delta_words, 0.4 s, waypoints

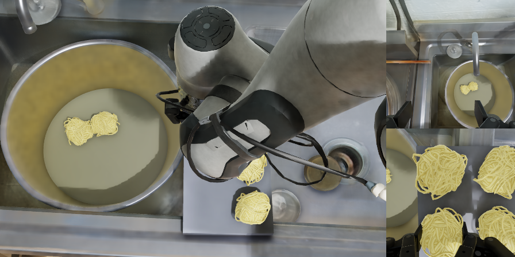R 24 921 392, 2 100 6, 100 -2 0, 54. L -359 565 399, 1 89 46, 100 2 -6, 89. Camera 950, 0 92 38, 100 0 0

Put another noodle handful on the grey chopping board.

R right 1 up 2 near 2 tipaway 0 open 13 L open 1
